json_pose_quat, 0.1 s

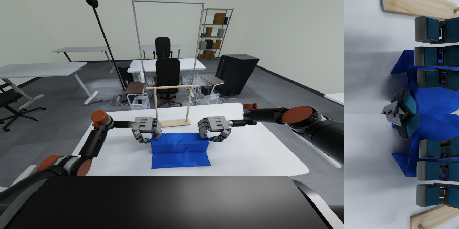R 497 -252 110, 6 6 -100, -53 -85 -8, 8, tips -97 -72 131, -87 -93 122, -58 -103 113, -33 -116 107. L 488 135 109, 6 -5 -100, 52 -85 7, 8, tips -98 72 131, -86 95 121, -56 102 111, -28 112 98. Base. Head 0 43. Camera 122 -2 707, 72 0 -70, 0 -100 0
{"right": {"position": [0.497, -0.252, 0.110], "rotation": [0.035, -0.961, 0.275, -0.020], "gripper": 0.008, "thumb": [-0.097, -0.072, 0.131], "index": [-0.087, -0.093, 0.122], "middle": [-0.058, -0.103, 0.113], "ring": [-0.033, -0.116, 0.107]}, "left": {"position": [0.488, 0.135, 0.109], "rotation": [0.030, 0.961, 0.273, 0.023], "gripper": 0.008, "thumb": [-0.098, 0.072, 0.131], "index": [-0.086, 0.095, 0.121], "middle": [-0.056, 0.102, 0.111], "ring": [-0.028, 0.112, 0.098]}, "base": [0.000, 0.000, 0.000], "head": [0.000, 0.749]}

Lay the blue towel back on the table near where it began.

{"right": {"position": [0.505, -0.252, 0.101], "rotation": [0.040, -0.960, 0.274, -0.039], "index": [-0.086, -0.091, 0.121], "middle": [-0.059, -0.103, 0.113], "ring": [-0.033, -0.117, 0.107]}, "left": {"position": [0.496, 0.136, 0.099], "rotation": [0.037, 0.961, 0.272, 0.042], "gripper": 0.007, "thumb": [-0.099, 0.072, 0.131], "index": [-0.087, 0.095, 0.122]}}
